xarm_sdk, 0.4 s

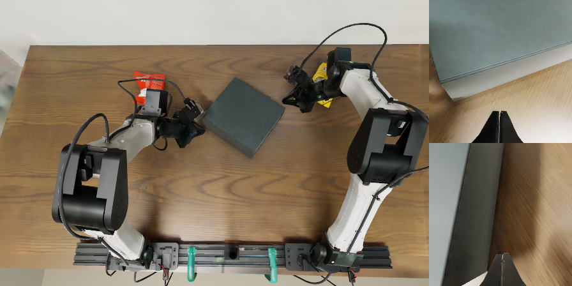R 475 -187 69, 16 63 -76, 86 -47 -21, 0. L 368 91 64, 20 -71 -67, -84 -48 25, 0. Camera 68 35 794, 34 2 -94, 1 -100 -2
right.set_servo_cartesian([475.5, -186.6, 69.0, -164.7, -38.2, 51.7])
right.set_gripper_position(0)
left.set_servo_cartesian([368.4, 91.1, 64.3, 159.5, -44.0, -45.8])
left.set_gripper_position(0)

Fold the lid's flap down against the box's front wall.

right.set_servo_cartesian([460.3, -175.1, 66.7, -164.5, -38.0, 51.2])
left.set_servo_cartesian([386.2, 81.8, 65.9, 159.7, -44.4, -45.8])
